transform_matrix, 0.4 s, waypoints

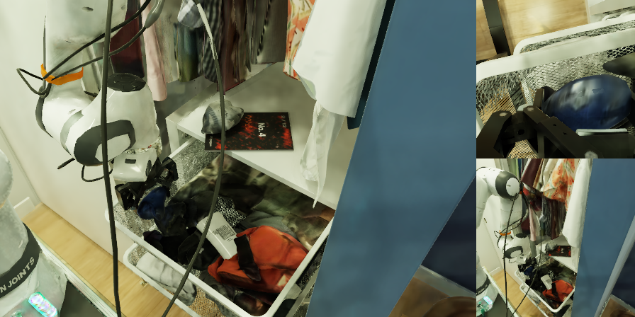R 319 62 -90, 0 1 -100, 98 -18 0, 78. Camera -28 -469 653, 56 44 -70, 62 -78 0
matrix: 0.177 0.984 0.001 0.319 0.984 -0.177 0.005 0.062 0.005 0.000 -1.000 -0.090; gripper: 0.078

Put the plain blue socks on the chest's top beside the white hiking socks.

matrix: 0.175 0.984 -0.002 0.356 0.984 -0.175 0.006 0.027 0.005 -0.003 -1.000 0.010; gripper: 0.038
